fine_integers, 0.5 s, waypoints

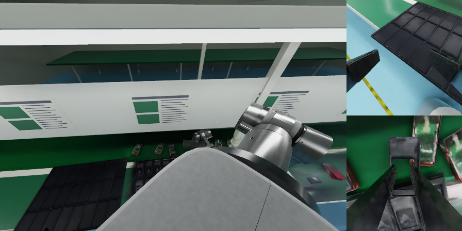R 333 -573 37, 18 -25 -95, -79 -61 0, 26. L 548 419 98, 73 0 -69, 2 -100 1, 94. Base. Head -45 41. Camera 41 -41 942, 53 -54 -66, -71 -71 0
33345,-57324,3734,26671,-13077,4179,2617,54776,41948,9766,28830,294,12406,9400,0,0,0,-7830,7170

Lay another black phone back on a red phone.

34633,-62241,3353,26164,-14075,4009,3358,54774,41936,9759,28829,294,12403,9400,-1,0,5,-7811,7172
